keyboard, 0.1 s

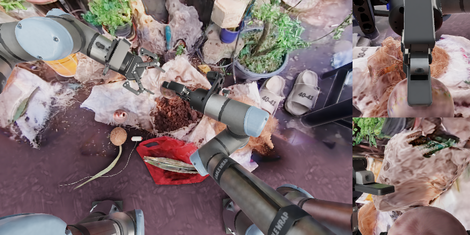R -22 475 238, -77 37 51, 45 89 4, 69. L -59 453 247, 82 50 -29, -45 25 -86, 84. Camera 735, 0 97 25, 100 0 0

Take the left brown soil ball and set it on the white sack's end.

R> x40 L> d7 f4 s2 x1
